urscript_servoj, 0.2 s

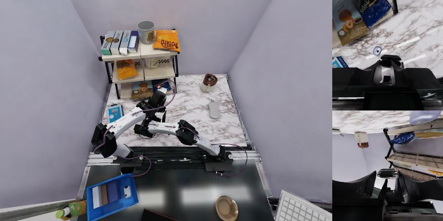R joints 74 146 124 -82 71 -75, 292 85 147, 88 -34 -33, 36 93 -1, 69. L joints -42 82 65 -29 -18 -14, 314 91 182, 71 -20 -68, -32 -95 -6, 27. Camera -166 47 964, 49 0 -87, -1 -100 0
servoj([1.2842, 2.5420, 2.1624, -1.4367, 1.2380, -1.3128]) # right
rq_move(87) # right
servoj([-0.7297, 1.4350, 1.1421, -0.5055, -0.3204, -0.2464]) # left
rq_move(190) # left

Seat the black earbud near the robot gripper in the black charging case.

rq_move(188) # right
servoj([-0.7293, 1.4346, 1.1416, -0.5050, -0.3198, -0.2455]) # left
rq_move(196) # left
